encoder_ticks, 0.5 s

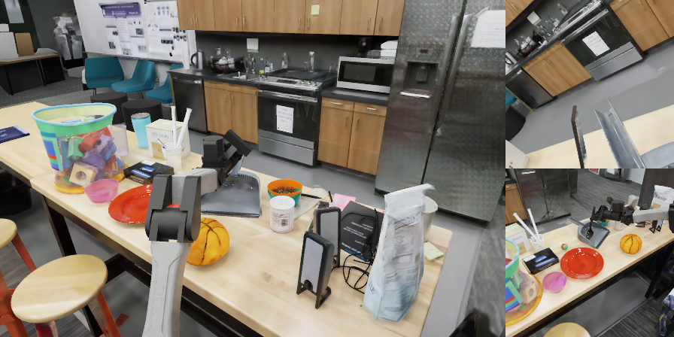R joints 21 130 109 14 6 40, 630 251 153, 96 26 -12, 13 -76 -64, 2. Camera -201 -324 612, 79 44 -44, 47 -88 -3
2285,3523,3285,2206,2111,2507,2

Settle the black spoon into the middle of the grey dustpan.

2238,3489,3216,2191,2155,2682,0
